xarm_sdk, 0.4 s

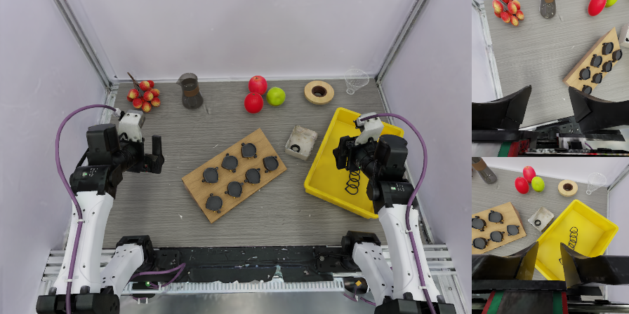R 272 -291 210, 88 18 -44, 21 -98 1, 51. L 254 282 229, 75 -19 -63, -20 -98 5, 84. Camera -173 15 951, 50 1 -87, -1 -100 -2
right.set_servo_cartesian([271.7, -290.6, 209.6, 178.6, -63.9, 13.1])
right.set_gripper_position(514)
left.set_servo_cartesian([253.8, 282.4, 228.8, 175.1, -50.7, -7.8])
left.set_gripper_position(850)

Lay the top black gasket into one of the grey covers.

right.set_servo_cartesian([252.7, -323.8, 172.8, 158.8, -43.7, 40.8])
right.set_gripper_position(502)
left.set_servo_cartesian([254.9, 311.1, 234.4, 175.3, -50.7, -1.7])
